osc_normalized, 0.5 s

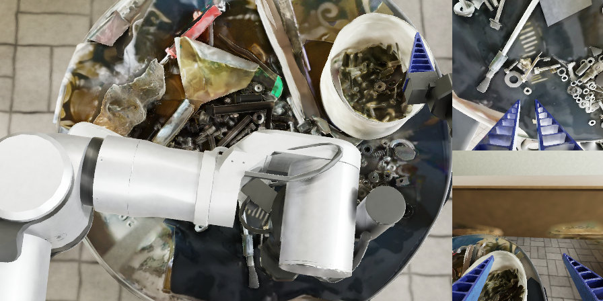R 536 -221 197, 94 15 -29, 15 -99 0, 103. L 282 -54 40, 0 0 -100, 77 -64 0, 24. Camera 186 36 879, 26 2 -97, 9 -100 0

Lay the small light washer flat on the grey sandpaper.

[0.000, 0.000, 0.000, 0.000, 0.000, 0.000, -1.00, 0.003, 0.006, -0.086, 0.000, 0.000, 0.000, 0.52]
